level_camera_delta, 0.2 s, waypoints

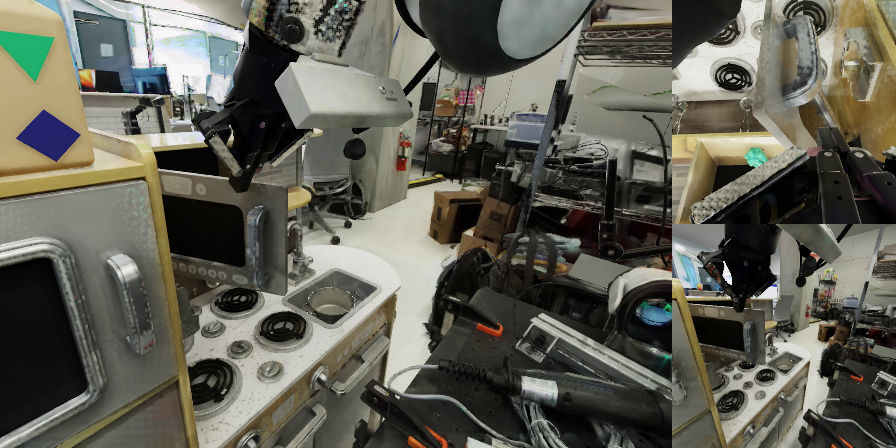R -106 96 370, -39 85 35, -65 1 -76, 0. Camera 511, 2 36 93, 100 -5 0

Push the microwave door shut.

R478532505499493501500
